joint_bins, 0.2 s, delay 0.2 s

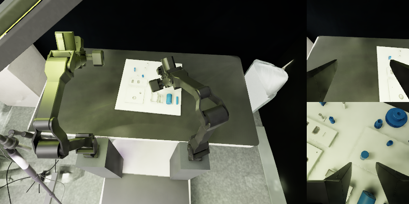R joints 22 95 59 -23 0 0, 368 -97 73, 47 20 -86, 38 -92 0, 38. L joints 1 70 75 -44 0 0, 353 257 290, 78 2 -63, 2 -100 0, 86. Camera -190 -45 887, 47 0 -88, 3 -100 1

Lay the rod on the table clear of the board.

127 137 132 133 128 128 114 128 128 128 128 128 128 255
